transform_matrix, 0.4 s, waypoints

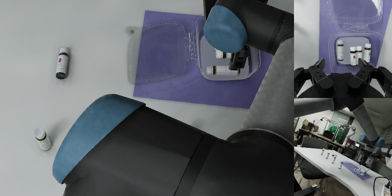R 763 -219 105, 3 0 -100, 100 0 3, 85. Camera 150 -34 1007, 48 0 -88, 1 -100 0
matrix: -0.004 1.000 0.030 0.763 1.000 0.003 0.004 -0.219 0.004 0.030 -1.000 0.105; gripper: 0.085

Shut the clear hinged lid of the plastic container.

matrix: -0.140 0.863 0.486 0.738 0.983 0.179 -0.034 -0.154 -0.116 0.473 -0.873 0.121
